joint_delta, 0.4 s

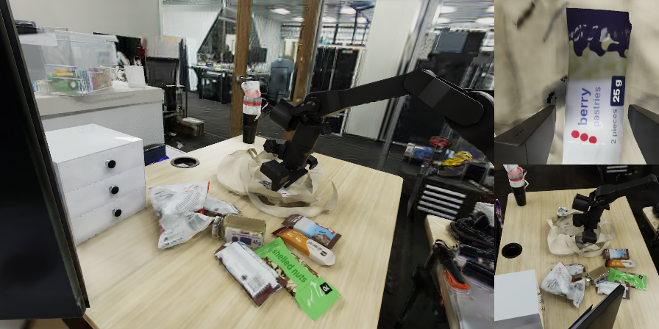R joints -18 139 117 -52 -3 -2, 507 -159 27, 26 -3 -96, -27 -96 -4, 51. Camera 348 433 343, 38 -84 -39, -89 -45 10

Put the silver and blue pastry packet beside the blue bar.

R499508483525500499499
